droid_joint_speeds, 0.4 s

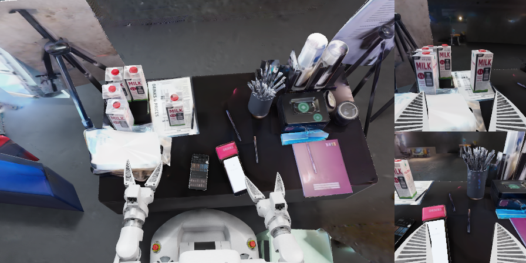R joints -120 -1 7 -163 4 -30 7, 350 -226 149, 89 8 -45, 9 -100 0, 113. L joints 109 0 -4 -153 -2 19 -6, 415 224 174, 96 -7 -27, -7 -100 1, 118. Camera 27 20 1324, 41 0 -91, -3 -100 -1

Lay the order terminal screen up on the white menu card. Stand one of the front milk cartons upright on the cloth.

[0.28, -0.13, -0.09, 0.03, -0.04, -0.35, 0.02, 0.06, -0.48, 0.09, 0.09, 0.41, 0.04, -0.12, -0.05, 0.01]
